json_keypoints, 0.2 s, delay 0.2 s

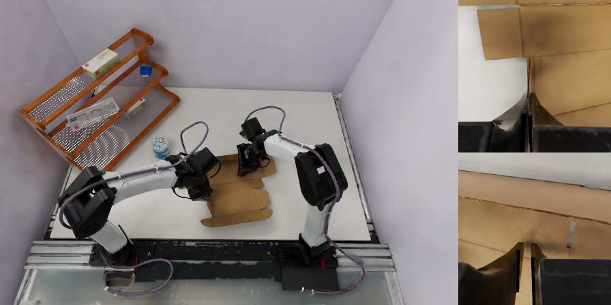R 306 -88 19, 15 34 -93, 18 -93 -32, 11. L 185 36 60, 23 -24 -94, 22 -93 29, 1. Camera -184 1 969, 52 -4 -85, 0 -100 5
{"right": {"points": [288.0, -128.9, 130.0, 303.5, -73.5, 23.6, 309.0, -102.1, 13.9]}, "left": {"points": [157.0, 64.4, 173.2, 187.4, 25.7, 63.2, 182.7, 45.6, 57.0]}}

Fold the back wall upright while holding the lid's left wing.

{"right": {"points": [287.5, -128.9, 117.2, 301.5, -75.9, 9.4, 306.6, -104.1, 0.4]}, "left": {"points": [182.1, 67.0, 197.6, 210.0, 24.0, 88.6, 205.1, 42.2, 82.0]}}
